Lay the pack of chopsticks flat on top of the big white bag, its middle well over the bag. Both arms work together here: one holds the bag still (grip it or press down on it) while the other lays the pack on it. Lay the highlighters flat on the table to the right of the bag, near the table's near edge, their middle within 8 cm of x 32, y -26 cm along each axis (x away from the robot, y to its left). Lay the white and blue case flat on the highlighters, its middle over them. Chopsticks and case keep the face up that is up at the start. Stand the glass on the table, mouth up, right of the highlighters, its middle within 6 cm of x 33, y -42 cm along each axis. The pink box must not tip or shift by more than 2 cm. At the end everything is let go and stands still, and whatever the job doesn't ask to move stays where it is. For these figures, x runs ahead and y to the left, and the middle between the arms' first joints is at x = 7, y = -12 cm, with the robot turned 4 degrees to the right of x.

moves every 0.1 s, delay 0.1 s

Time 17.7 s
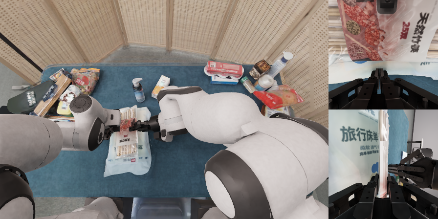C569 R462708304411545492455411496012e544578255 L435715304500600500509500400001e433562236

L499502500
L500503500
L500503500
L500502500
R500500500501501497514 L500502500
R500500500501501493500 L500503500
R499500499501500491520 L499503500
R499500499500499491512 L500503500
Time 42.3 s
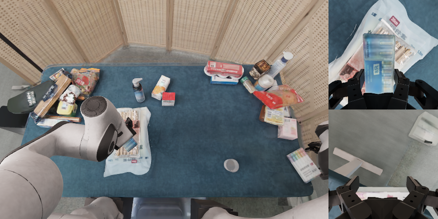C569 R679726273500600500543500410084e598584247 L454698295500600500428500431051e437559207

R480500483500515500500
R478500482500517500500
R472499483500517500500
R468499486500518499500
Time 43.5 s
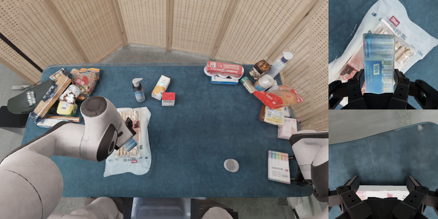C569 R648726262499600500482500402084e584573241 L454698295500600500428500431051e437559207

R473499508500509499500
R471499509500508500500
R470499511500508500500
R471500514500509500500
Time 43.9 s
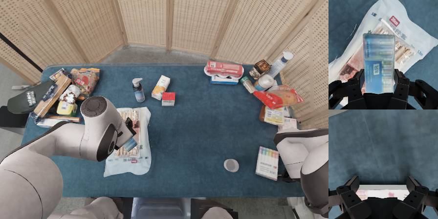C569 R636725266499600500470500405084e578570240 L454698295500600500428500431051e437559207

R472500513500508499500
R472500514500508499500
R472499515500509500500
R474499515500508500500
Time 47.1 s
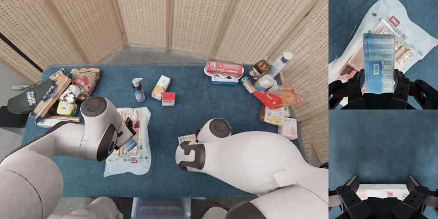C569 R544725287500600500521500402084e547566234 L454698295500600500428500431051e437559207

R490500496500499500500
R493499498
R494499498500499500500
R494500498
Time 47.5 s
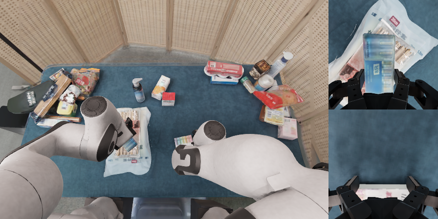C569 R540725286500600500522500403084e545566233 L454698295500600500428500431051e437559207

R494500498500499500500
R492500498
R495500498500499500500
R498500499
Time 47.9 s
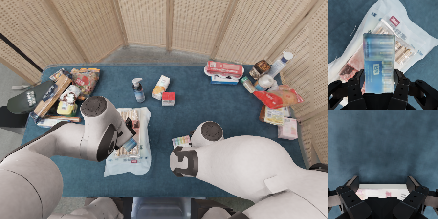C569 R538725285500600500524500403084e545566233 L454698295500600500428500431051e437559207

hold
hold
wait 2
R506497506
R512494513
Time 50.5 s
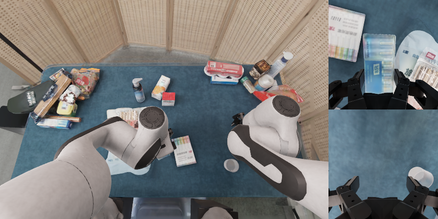C569 R582695295500600500524500403084e571560203 L495700287500600500409500458051e443560217

R516493497 L523501497500504500490
R509496498 L518501499500504500490
R510497498 L525501497500506500490
R515495498 L536502493500507500490
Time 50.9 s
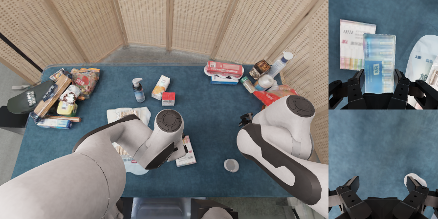C569 R588693294500600500524500403084e572560200 L506701286501600500406501467051e446561223

R510496499 L533507495500507501490
L527512497500508501490
L523517497500506501490
L518519498
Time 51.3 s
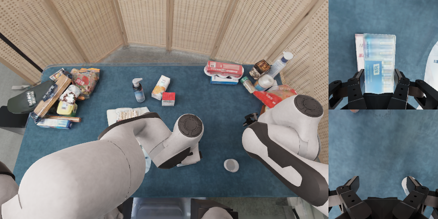C569 R591692293500600500524500403084e572561199 L520704283500600500403500478051e451563231

L508521500
L505520502
L502514502
L502510502
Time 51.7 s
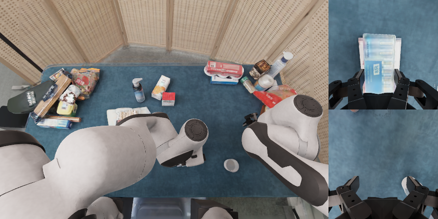C569 R591692293500600500524500403084e572561199 L524713282500600499402500479051e455567241

L501509501
L501511500
L500509502
L500506502
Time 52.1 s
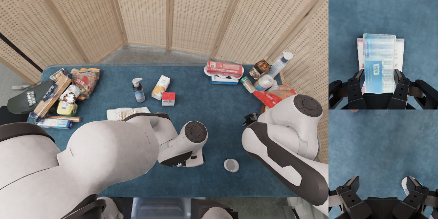C569 R591692293500600500524500403084e572561199 L524717282500600499402500479051e457569244

L500506501
L501508501
L501507502
L500504502
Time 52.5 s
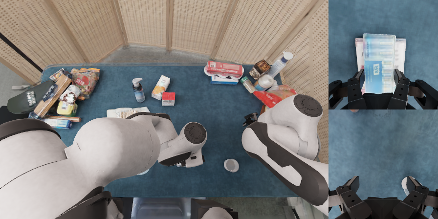C569 R591692293500600500524500403084e572561199 L524719282500600500402500479051e458570246

L499502501
L499502501
L499502501
L499502501
L499502501
L499502501
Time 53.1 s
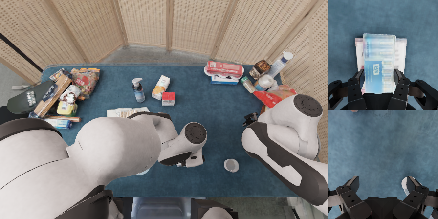C569 R591692293500600500524500403084e572561199 L524720283500600500402500478051e459571246

L499502501
L499502501
L499502501
L499502501
L499502501
L499502501
L499502501500500500522
L499502501500500500522
L499502501500500500522
L500500501500500500515
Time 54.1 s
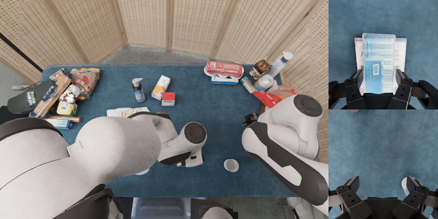C569 R591692293500600500524500403084e572561199 L524720283500600500402500478063e459571247

L501498500500500500506
hold
hold
hold
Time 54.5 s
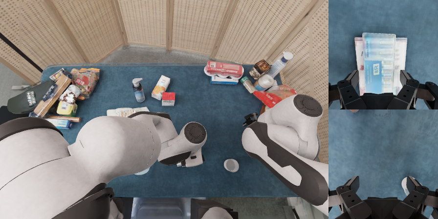C569 R591692293500600500524500403084e572561199 L524720283500600500402500478074e459571247

hold
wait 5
L500491500
L500481500
L495465501
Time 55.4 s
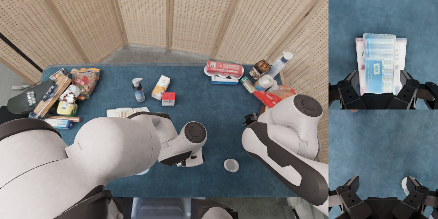C569 R591692293500600500524500403084e572561199 L524718283500600500402500478074e457570244

L491456502
L483456503
L479461504
L480471504
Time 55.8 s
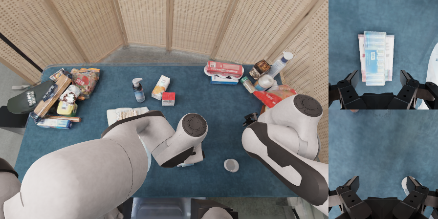C569 R591692293500600500524500403084e572561199 L520700284500600500402500478074e450563229

L483476504
L492488502
L498497501
L502503500
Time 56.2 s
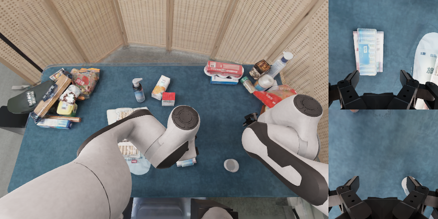C569 R591692293500600500524500403084e572561199 L514692285500600500402500478074e446560218

L502502501
hold
hold
hold
hold
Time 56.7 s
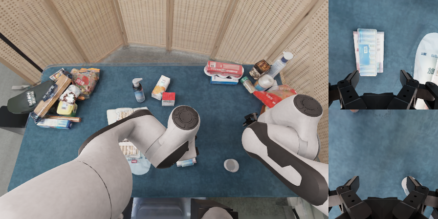C569 R591692293500600500524500403084e572561199 L514693285500600500402500478074e446560219

hold
hold
hold
hold
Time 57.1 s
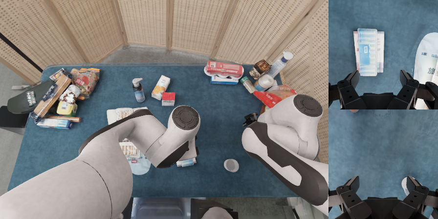C569 R591692293500600500524500403084e572561199 L514693285500600500402500478074e446560219

hold
hold
hold
hold
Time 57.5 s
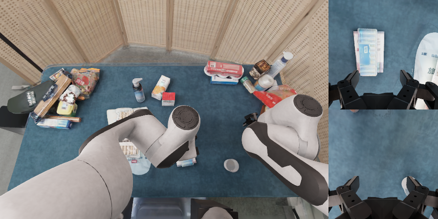C569 R591692293500600500524500403084e572561199 L514693285500600500402500478074e446560219

done
